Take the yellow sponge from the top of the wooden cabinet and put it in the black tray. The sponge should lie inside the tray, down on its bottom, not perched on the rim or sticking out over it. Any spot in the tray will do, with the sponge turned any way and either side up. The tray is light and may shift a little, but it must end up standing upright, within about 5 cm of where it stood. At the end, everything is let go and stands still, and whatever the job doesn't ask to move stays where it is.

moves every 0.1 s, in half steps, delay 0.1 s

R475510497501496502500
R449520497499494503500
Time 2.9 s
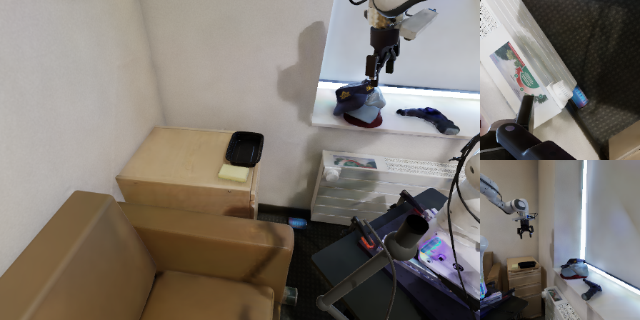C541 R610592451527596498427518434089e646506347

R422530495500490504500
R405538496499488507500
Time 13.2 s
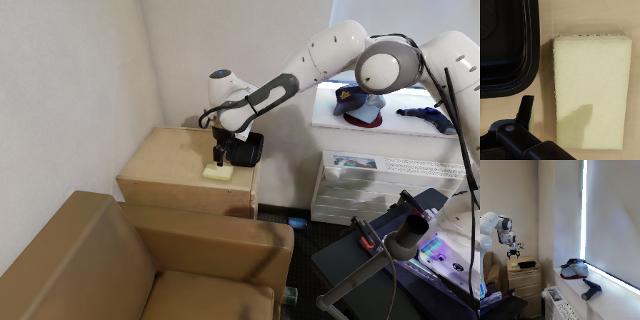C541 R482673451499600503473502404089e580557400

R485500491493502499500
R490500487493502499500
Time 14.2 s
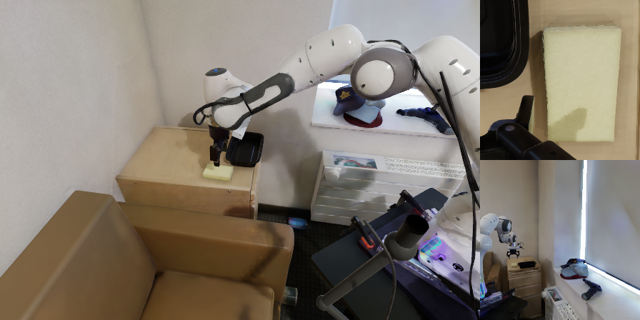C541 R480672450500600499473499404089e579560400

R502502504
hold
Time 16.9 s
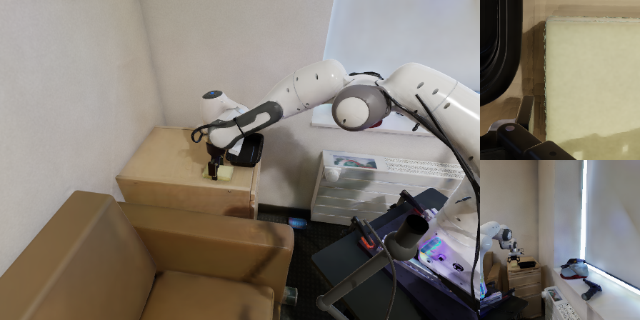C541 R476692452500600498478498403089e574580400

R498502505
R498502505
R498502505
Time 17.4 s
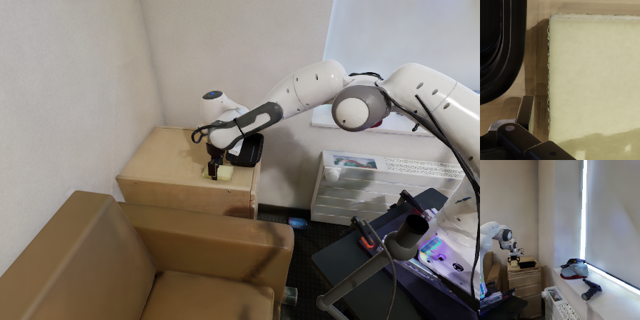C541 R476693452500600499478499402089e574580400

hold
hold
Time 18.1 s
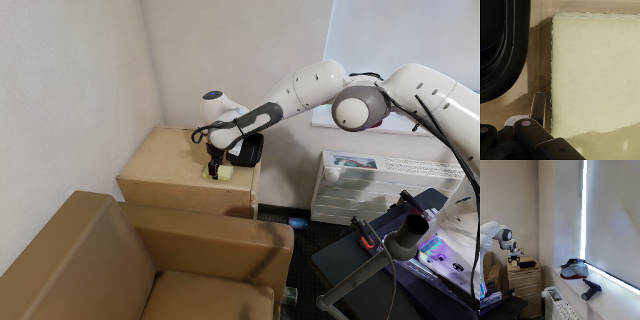C541 R476693453500600500479500402071e574580400

R501498497500500500460
R501496497500500500460
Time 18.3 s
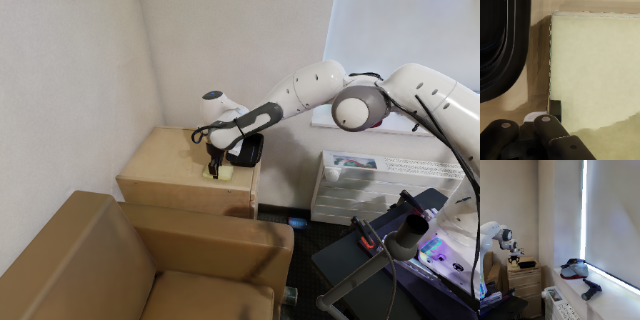C541 R476693453500600500479500402058e574580400

R500474489500500500460
R497452482499500498460
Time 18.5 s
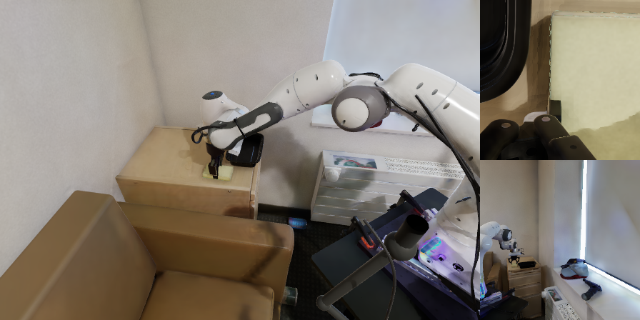C541 R476693453500600500479500402058e574580400

R502416480499504498490
R511386478499508498490
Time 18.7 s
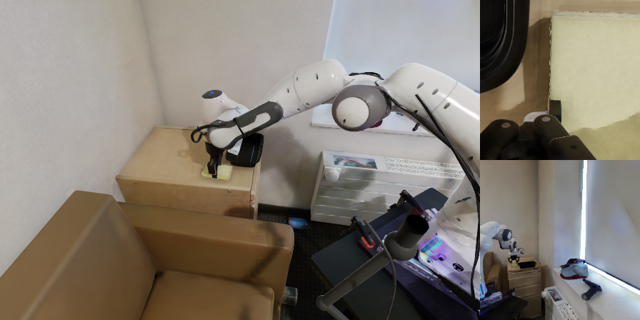C541 R474689452498600500479500402058e574578400

R528392489498524494490
R545408499497538493490
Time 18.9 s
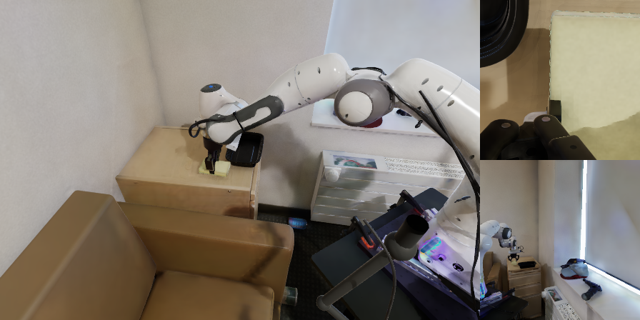C541 R472681453497600502475501403058e575574400

R560438510494548492490
R567462520493552494490
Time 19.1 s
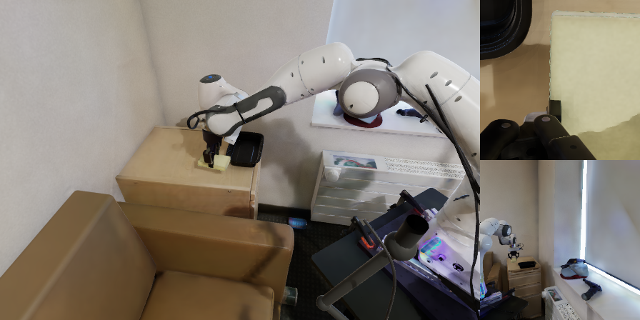C541 R474675454497600503465502406058e576569400

R568480524493554494490
R565484525491556495490
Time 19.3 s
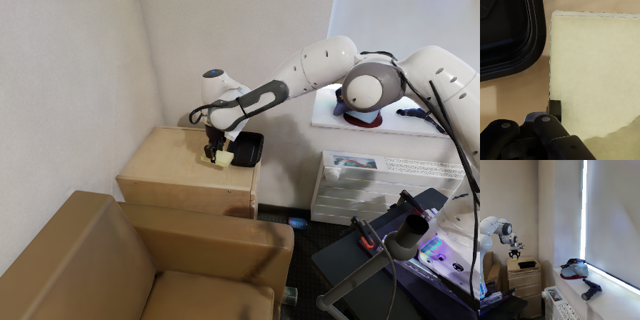C541 R477674457498600503456502410058e577567400

R558486526492556497490
R554486525493556499490
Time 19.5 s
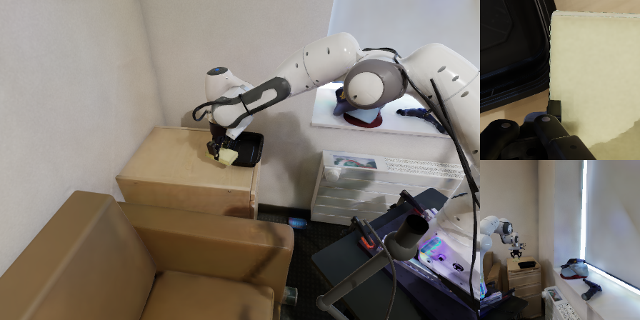C541 R481674460499600502445501417058e578565401

R552486526495556498490
R552488526496556500490
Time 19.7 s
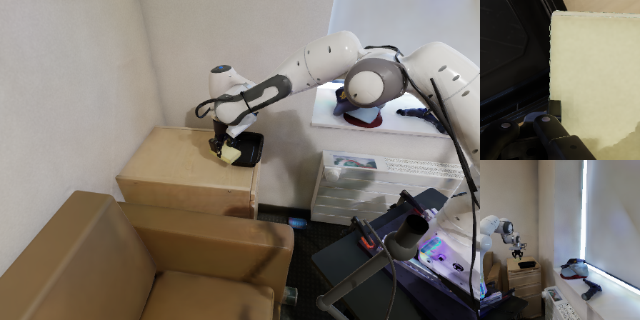C541 R485674465500600502432501427058e579564402

R550490527496556500490
R548490528494556500490
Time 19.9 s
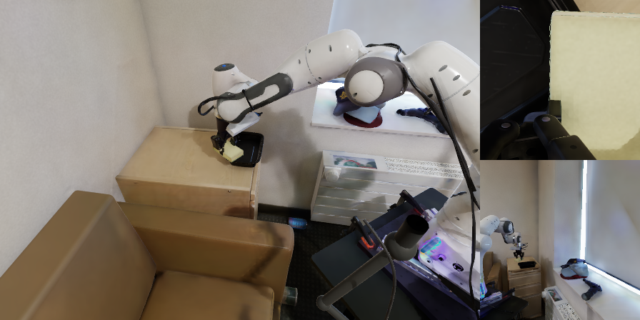C541 R488674468500600502422502437058e580564403

R548492528494556502490
R546492528494558502490
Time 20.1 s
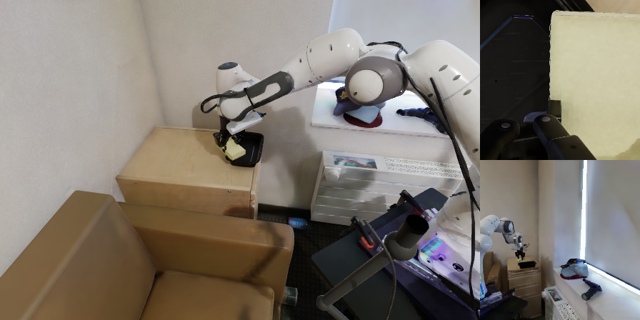C541 R490674470500600502417502445058e580564404

R546494528494558502490
R546494528494558502490
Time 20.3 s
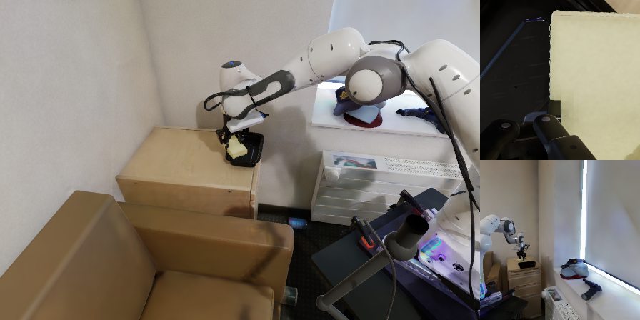C541 R493675474500600502410501457058e581563404

R544496529496556502490
R544498529496556502490
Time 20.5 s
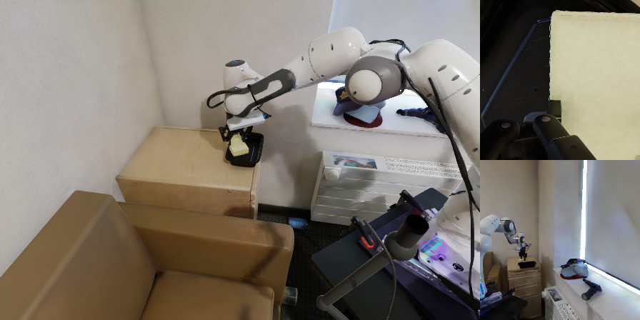C541 R497675478500600502404501473058e582563405

R532496515494542502490
R529498512494538502490
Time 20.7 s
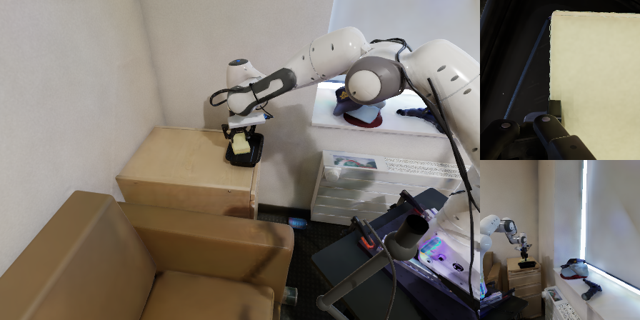C541 R499675480501600502402501482058e582563406

R526500511494536502490
R526500511494536502490
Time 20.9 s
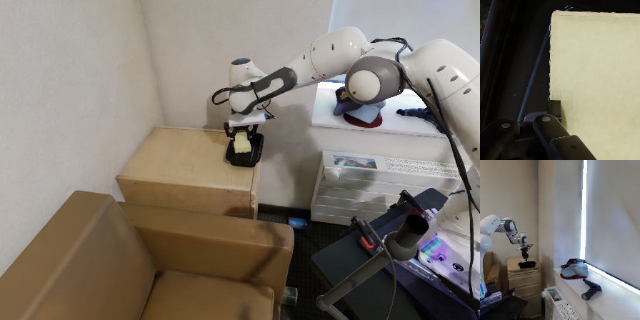C541 R500675482501600502401501490058e583563406

R519500505494528502490
R517502504494524502490
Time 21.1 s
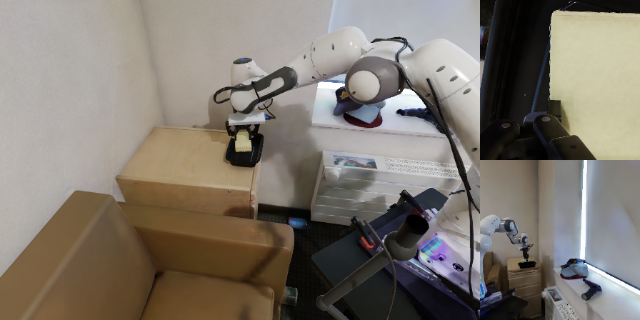C541 R502675484501600502400501498058e583563407

R514504503494522502490
R514506503494522502490
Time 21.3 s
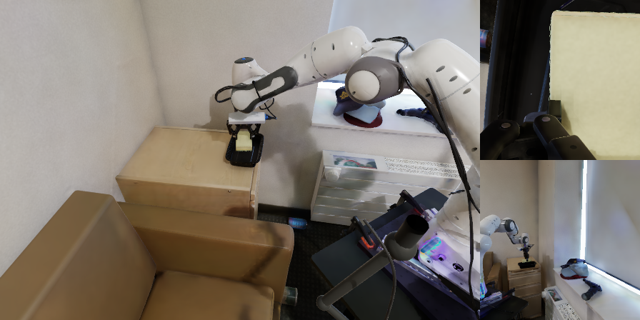C541 R503675485501600502400501502058e583563407

R515508505494524502490
R515508505496524502490
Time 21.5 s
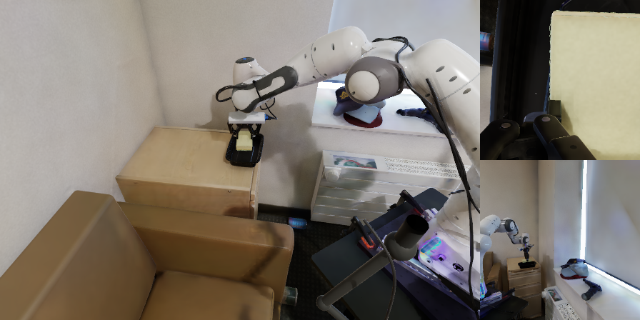C541 R504676486501600502400501507058e584564407

R513508505496522502490
R509504501497516503490
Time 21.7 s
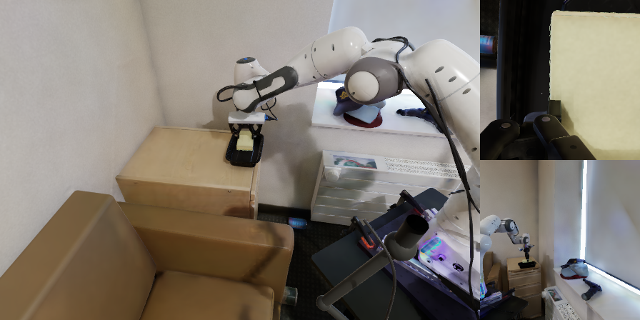C541 R505676487501600502401501512058e584564407

R504502498495510504490
R500502496495508504490
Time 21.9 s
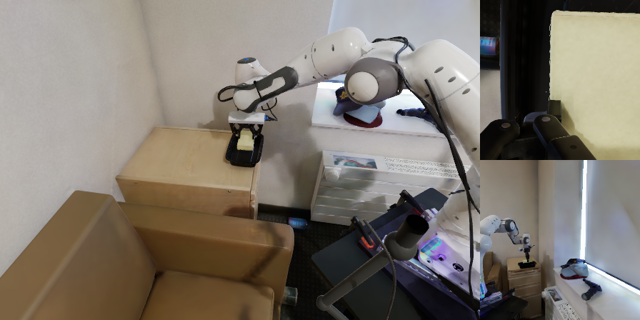C541 R506677487501600502401501515058e584564408

R501502493495506504490
R501502493495506504490
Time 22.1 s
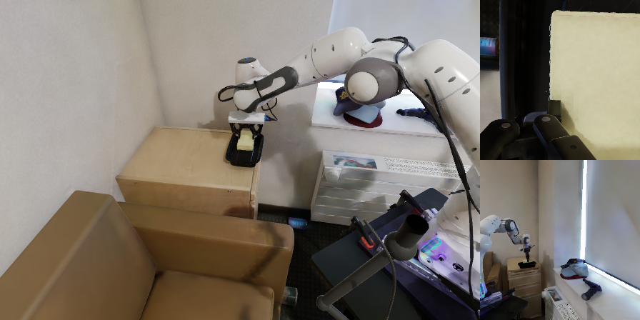C541 R506677487501600502401501515058e584564408

R501502493494506502490
R502500495
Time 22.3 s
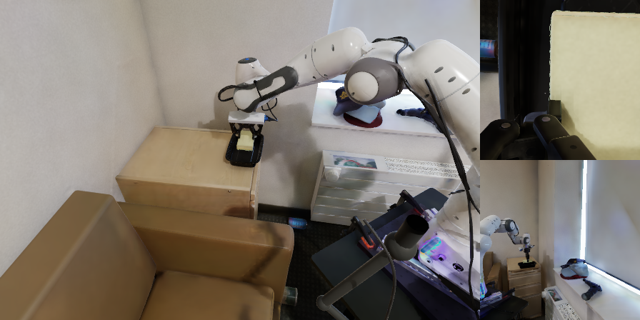C541 R506677487500600501401500516058e584564408

R503500497
R502500495
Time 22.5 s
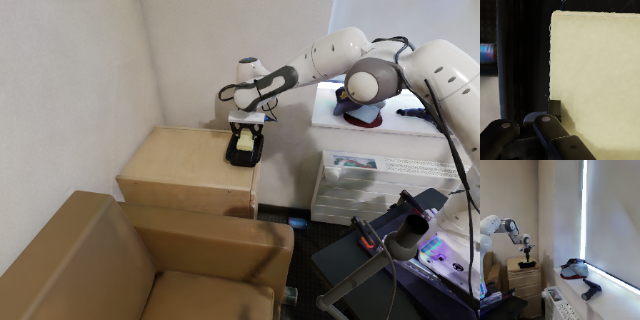C541 R506677487500600500402499518058e584564408

R502500495
R502500495
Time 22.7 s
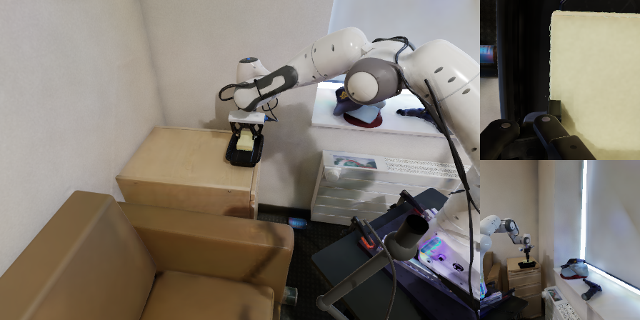C541 R506677487499600500402499518058e584564408

R501498497
R501498497
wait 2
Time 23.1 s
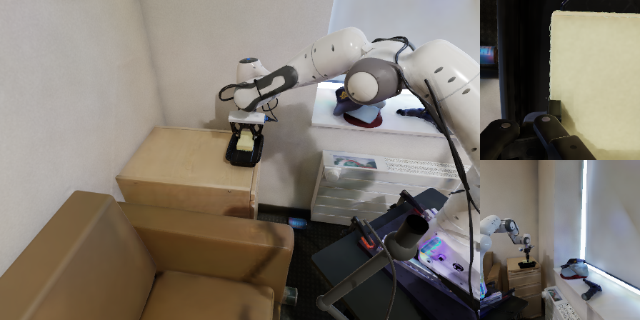C541 R506677487500600500402500518058e584564408

hold
hold
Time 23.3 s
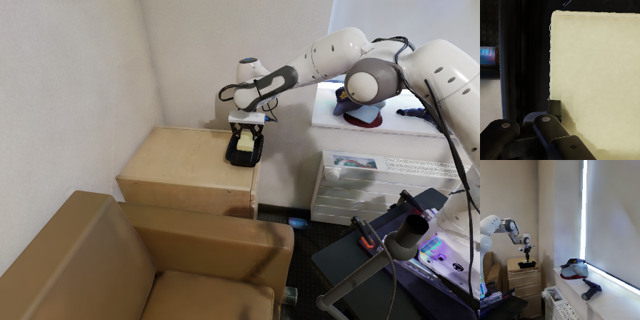C541 R506677486500600499402500518058e584564408

hold
R499496503
R498522501
R498542501501498502490
R500548500
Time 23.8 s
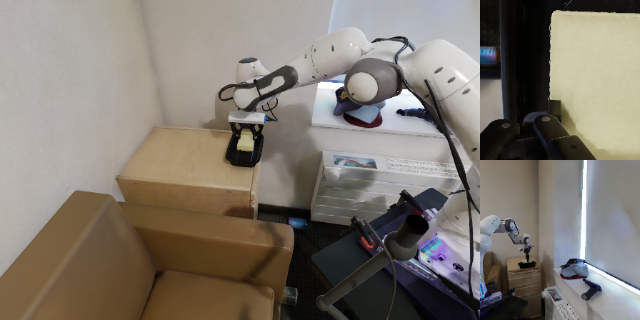C541 R507678486501600499402501518058e584565408

R497554503
R492552508
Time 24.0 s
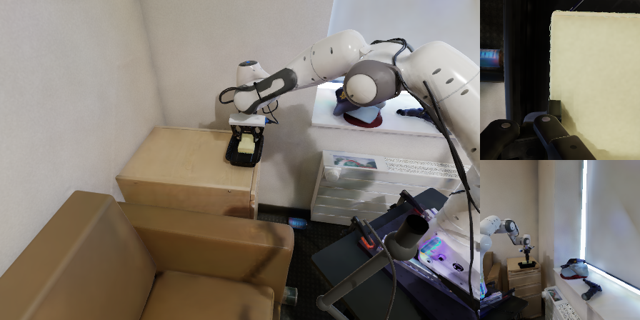C541 R507681485502600498402502518058e583565408

R487548510504498505490
R486542512504498505490
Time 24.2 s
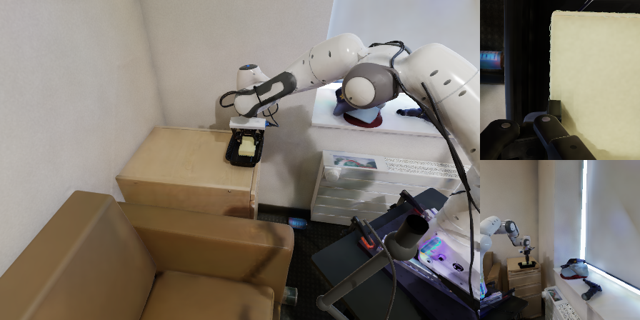C541 R508684485502600498402502518058e583567408

R486536512504498505490
R486532512504498505490
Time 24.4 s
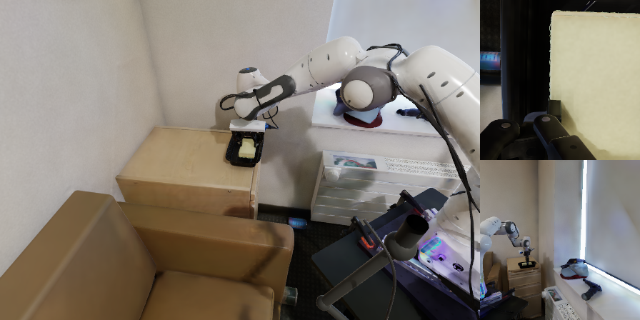C541 R508687485502600498402503518058e583569408

R486530512504498505490
R486530512505498507490
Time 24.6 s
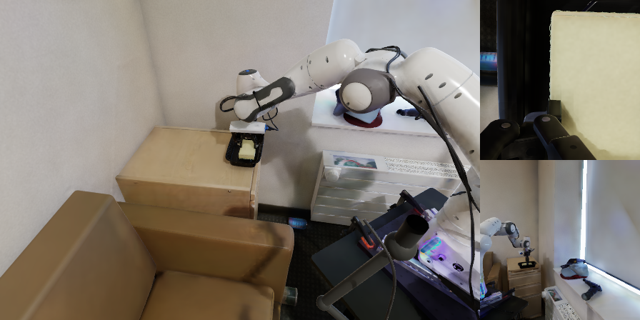C541 R508688485503600498402503518058e582571409

R486530512505498507490
R486526512505498507490
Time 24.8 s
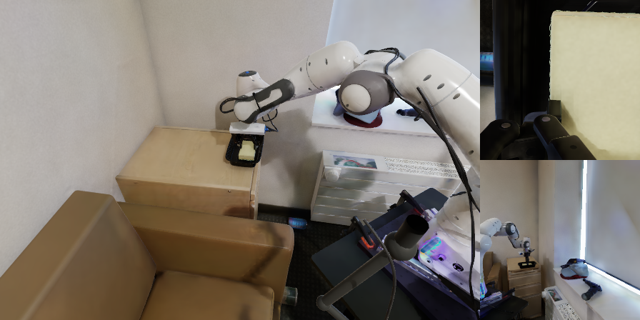C541 R508690485502600498402503518058e582572409

R487520510504498505490
R487514510504498505490
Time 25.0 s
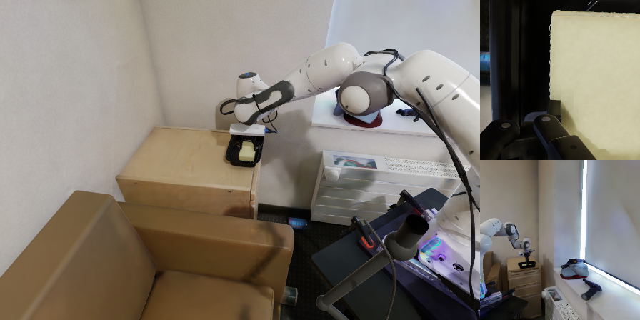C541 R508691485502600498402503518058e582572409

R487510510504498505490
R487508512504498505490
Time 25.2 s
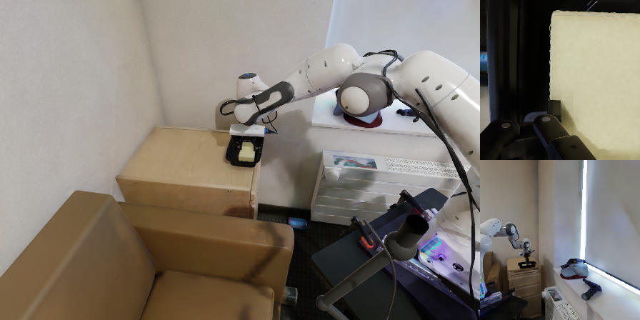C541 R508691485502600498402503518058e582573409

R487510512504498505490
R490510508
